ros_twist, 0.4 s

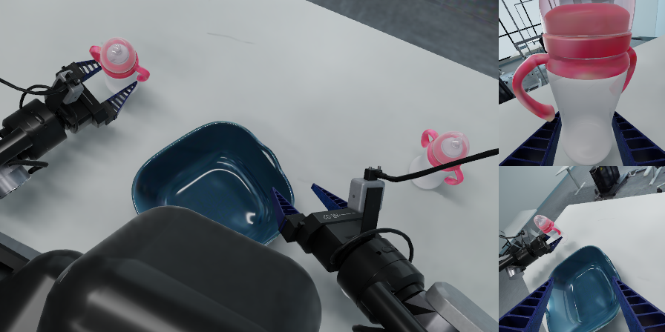R 321 -30 240, 49 77 -40, 56 -63 -54, 80. L 426 366 116, 93 -36 -13, -38 -90 -24, 60. Camera 90 -62 1037, 28 14 -95, 44 -90 0

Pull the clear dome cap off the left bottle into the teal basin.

right_twist: {linear: {x: 0.026, y: 0.052, z: -0.011}, angular: {x: -0.11, y: 0.25, z: 0.09}}
right_gripper: {position: 0.080}
left_twist: {linear: {x: 0.024, y: -0.049, z: 0.018}, angular: {x: 0.21, y: -0.07, z: -0.17}}
left_gripper: {position: 0.019}
